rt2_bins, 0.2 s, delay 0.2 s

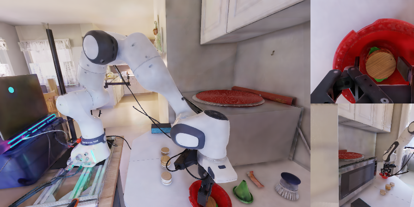R 511 -299 35, -2 0 -100, 65 76 -1, 62. Camera 320 -645 523, 5 96 -28, 100 -6 -5

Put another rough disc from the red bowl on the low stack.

0 128 128 128 128 128 128 75
